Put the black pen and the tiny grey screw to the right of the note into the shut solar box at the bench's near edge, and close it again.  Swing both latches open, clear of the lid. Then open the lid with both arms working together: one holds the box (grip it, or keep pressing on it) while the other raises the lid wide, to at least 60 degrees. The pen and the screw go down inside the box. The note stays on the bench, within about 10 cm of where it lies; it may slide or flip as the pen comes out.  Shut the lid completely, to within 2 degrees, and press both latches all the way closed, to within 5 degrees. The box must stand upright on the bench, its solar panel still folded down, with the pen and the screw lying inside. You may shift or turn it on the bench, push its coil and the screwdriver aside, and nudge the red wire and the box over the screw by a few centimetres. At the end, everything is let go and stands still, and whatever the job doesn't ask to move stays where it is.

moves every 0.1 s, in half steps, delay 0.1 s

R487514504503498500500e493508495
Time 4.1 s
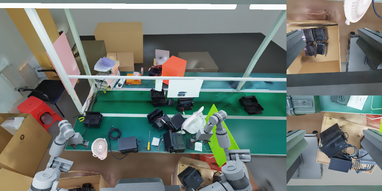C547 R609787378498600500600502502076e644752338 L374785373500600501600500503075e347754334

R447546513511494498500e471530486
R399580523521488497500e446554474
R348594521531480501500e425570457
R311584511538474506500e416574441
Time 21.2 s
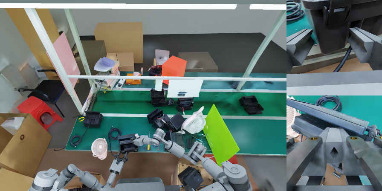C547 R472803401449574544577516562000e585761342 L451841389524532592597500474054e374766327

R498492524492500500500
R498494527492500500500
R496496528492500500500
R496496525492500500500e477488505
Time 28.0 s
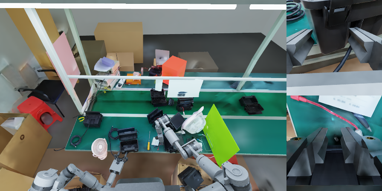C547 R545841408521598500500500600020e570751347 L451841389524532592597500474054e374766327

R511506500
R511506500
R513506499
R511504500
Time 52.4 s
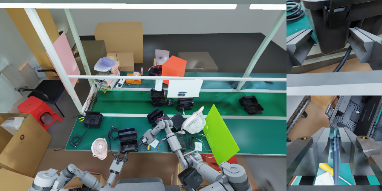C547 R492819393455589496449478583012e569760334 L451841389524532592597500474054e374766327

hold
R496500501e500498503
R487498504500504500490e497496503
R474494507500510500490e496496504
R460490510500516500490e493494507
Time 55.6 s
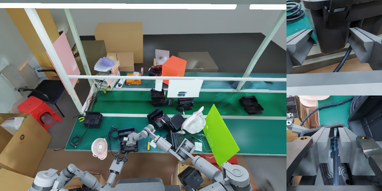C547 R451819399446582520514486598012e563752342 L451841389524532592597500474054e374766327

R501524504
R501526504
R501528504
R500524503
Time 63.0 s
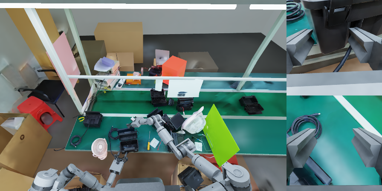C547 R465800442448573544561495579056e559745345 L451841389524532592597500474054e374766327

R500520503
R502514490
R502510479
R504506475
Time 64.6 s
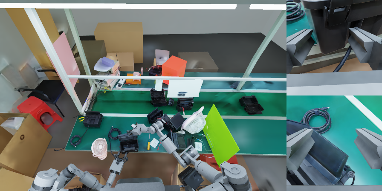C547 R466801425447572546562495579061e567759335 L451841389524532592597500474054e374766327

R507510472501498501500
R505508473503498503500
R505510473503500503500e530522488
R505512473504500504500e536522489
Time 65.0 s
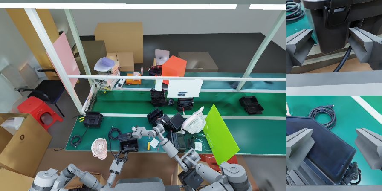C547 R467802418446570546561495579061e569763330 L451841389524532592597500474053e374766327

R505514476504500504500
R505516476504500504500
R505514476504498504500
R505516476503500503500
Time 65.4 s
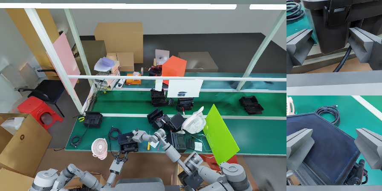C547 R467804413442567548561496579061e575768326 L451841389524532592597500474053e374766327

R505516476503500503500e527516486
R505516479504500504500e532514490
R503510489
R503510489
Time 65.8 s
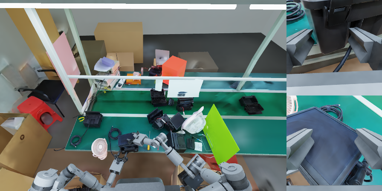C547 R468807408441564549561496579061e580771322 L451841389524532592597500474053e374766327

R503510486503500503500
R503512486
R503512486503500503500
R502508490e520506498
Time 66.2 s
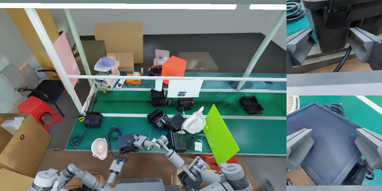C547 R468809405440562550561495579061e582773319 L451841389524532592597500474053e374766327

R502508490501500501500e518504502
R503506492501500501500
R503508492501500501500
R503508492501500501500
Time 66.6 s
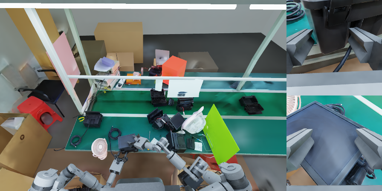C547 R468810404439560551561494579061e585774318 L451841389524532592597500474053e374766327

R500508492
R500506494501500501500
R500504494
R502506493
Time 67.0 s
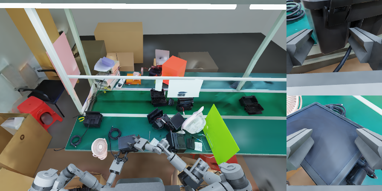C547 R469811402438559552561494579061e586775317 L451841389524532592597500474053e374766327

R502506496e510500505
R502506496e511500506
R502504496
R502504496500500503500
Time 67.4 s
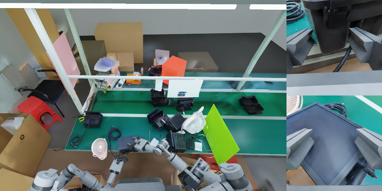C547 R469812401438558552561494579062e587775317 L451841389524532592597500474053e374766327

R500504497
R500504497
R502504496
R502504496
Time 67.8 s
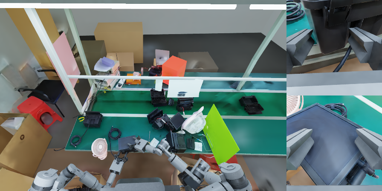C547 R469813401437558552561495579062e588776316 L451841389524532592597500474053e374766327

R502504496
R502504496
R502504496
R500504494
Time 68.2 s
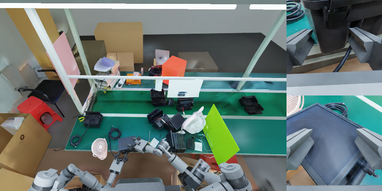C547 R469813400437557552561495579062e588776315 L451841389524532592597500474053e374766327

R502504496
R501504499e504498507
R501504499e502498509
hold
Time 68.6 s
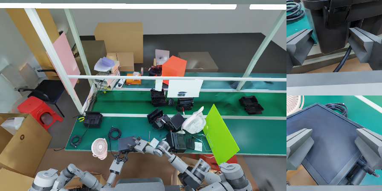C547 R469813400437557553561494579062e589776315 L451841389524532592597500474053e374766327

hold
hold
hold
L500500500500500500514
L500500500500500500510
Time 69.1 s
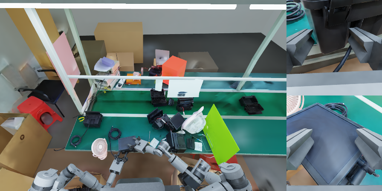C547 R469813400437557553561494579062e589776316 L451841389524532592597500474054e374766327

L500500500500500500507
hold
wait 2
L498500489
L494498479
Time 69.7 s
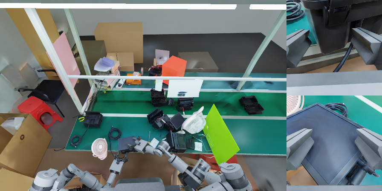C547 R469813400437557553561494579062e589776316 L451841389524532592597500474062e374766327

L492498477
L492498477
L494500476
L494500476
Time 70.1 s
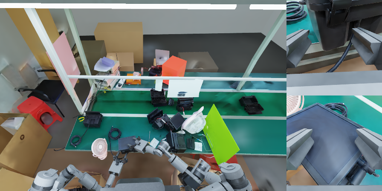C547 R469813400437557553561494579062e589776316 L450839385524531592597500475062e373767325

L494498476
L494498479
L496500487
L506492492496504501460
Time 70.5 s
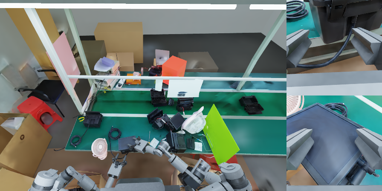C547 R469813400437557553561494579062e589776316 L449839381524531592597500475062e372768324

L515484489491508502460
L516482491490508504460
L516482491489506502468
L515484489489506502487
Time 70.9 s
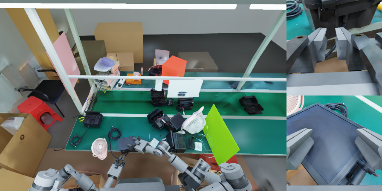C547 R469813400437557553561494579062e589776316 L451837376528538588595500470007e368766326

L515484489490508504500
L516482491490508504500
L507490496494504503500
hold
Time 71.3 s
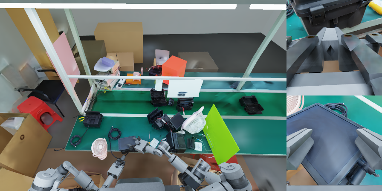C547 R469813400437557553561494579062e589776316 L455834374532545583593500464000e366762330

hold
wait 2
R500504500 L501498510
R499508499 L499496520500498500500
R501506499 L498492524
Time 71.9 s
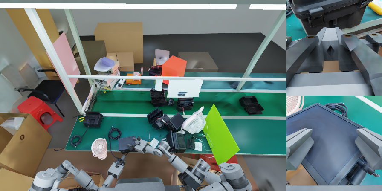C547 R469813400437557553561494579062e589776316 L455833375532546583594500465000e365762332

L498488524
L499488520
L498490518
L496490520
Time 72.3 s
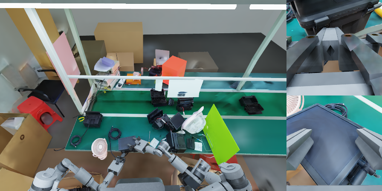C547 R469813400437557553561495579063e589776316 L454832379531547583594500465000e365760334

L498494513
L500496506
L505498490
L508500479
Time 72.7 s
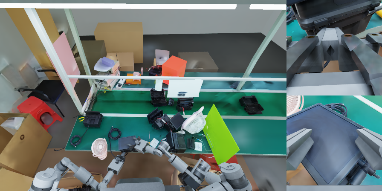C547 R469813400437557553561495579063e589776316 L454831381531547583594500465000e364759335

L509500478
L515502478
L518502478
L515502481
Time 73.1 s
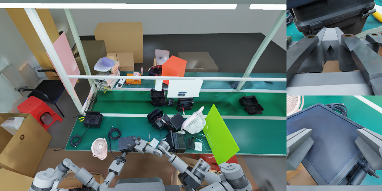C547 R469813400437557553561495579063e589776316 L456830379531545584594500466000e367761333

L519504491
L526504498
L527502500
Re504498510 L527502502
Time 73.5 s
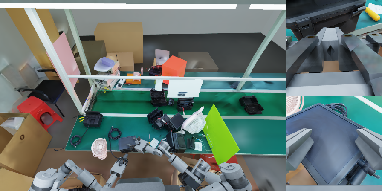C547 R469813400437557553561494579063e589776316 L461831376531545584594500465000e371762332

Re504498510 L527504502
L527504502
L525502504
R500504497 L525502504
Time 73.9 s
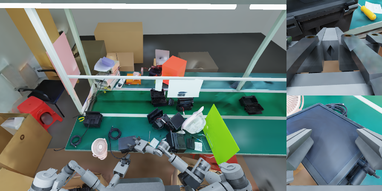C547 R469813400437557553561494579063e590776317 L466832376531546583594500465000e376764331

L527504502
L527504502
L527502502
L527502505
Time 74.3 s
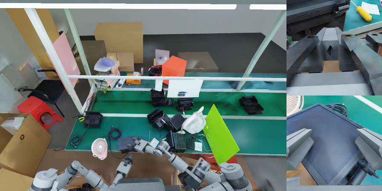C547 R469813400437557553561494579063e590776317 L472833377531546583594500465000e381764331

L527502505
R501504499 L525502504
L527502505
L527502508
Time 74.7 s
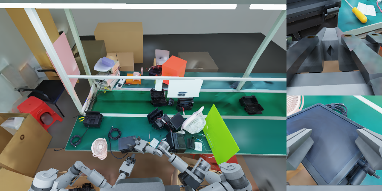C547 R469813400437557553561494579063e590776317 L477834378531546583594500465000e386764331

L525500510
L516496515
L510492523
L506492521
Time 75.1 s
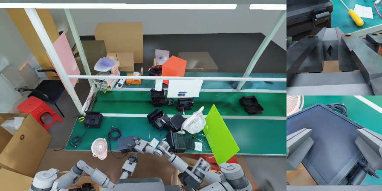C547 R469813400437557553561494579063e590776317 L482833381531546583594500465000e390764332

L502490520
R501504499 L498486524
R501504499 L498486521
L498492513
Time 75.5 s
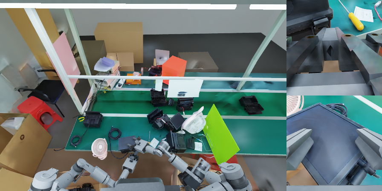C547 R469813400437557553561494579063e590776317 L483832384531547583594500465000e390762334

L498498504
R501504499 L498500491
L497500479
R500502497 L495500477
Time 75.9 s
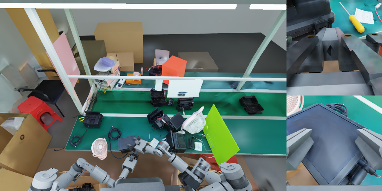C547 R469813400437557553561494579063e590776317 L482831385531546583594500465000e389762334

R503494497 L492500477497492500500
R506488500 L490500474497486500500
R506486500 L491498476497488500500
R504482502 L489498480496486501500
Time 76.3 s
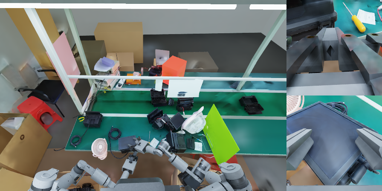C547 R470813399437558552561494579063e590776317 L480829381526546585596500471000e392764331

R504480502 L489496483496482501500
R504484502 L489496485497486500500
R503484503 L491496487497490500500
R503484503 L491496490497490500500
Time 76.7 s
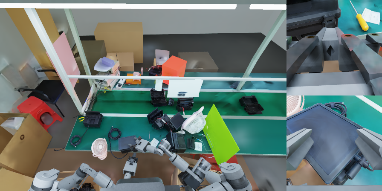C547 R471811399438559552561495579063e591776318 L478828377516549586598500482000e396766327

R503486503 L490496493499492501500
R501488501 L493496493499494501500
R503488500 L493496493497494500500
R503488500 L493496493497494500500
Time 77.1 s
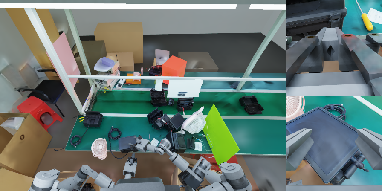C547 R472808400438559552561495579063e591775318 L476828376511550586599500488000e398767325

R501492501 L495496494
R503488503 L489492491500492500500
R504482502 L482488487497488500500
R503482503 L484488485497490500500
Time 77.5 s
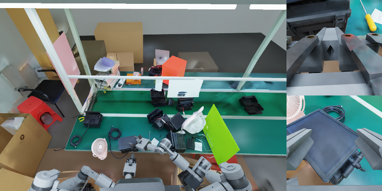C547 R472805400438559552561495579063e591775319 L474826374506551586600500493000e399768324

R501490501 L492494491
hold
hold
hold
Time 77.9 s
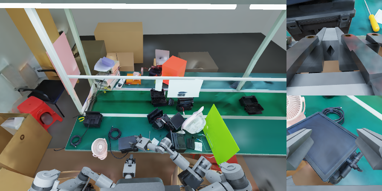C547 R473804400438559552561495579063e591775320 L472825373503552586600500496000e400768322

hold
hold
hold
hold
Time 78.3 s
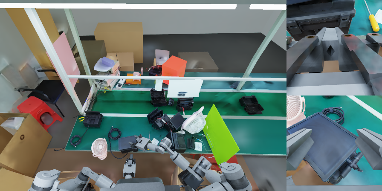C547 R473804400438559552561495579063e591775320 L472825373503552586600500496000e400768322

hold
hold
hold
hold
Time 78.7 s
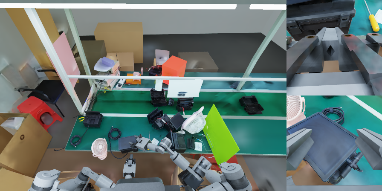C547 R473804400438559552561495579063e591775320 L472825373503552586600500496000e400768322

hold
hold
hold
hold
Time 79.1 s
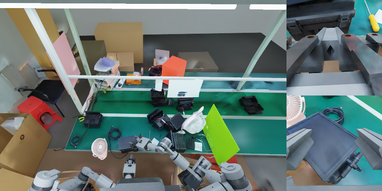C547 R473804400438559552561495579063e591775320 L472825373503552586600500496000e400768322

done
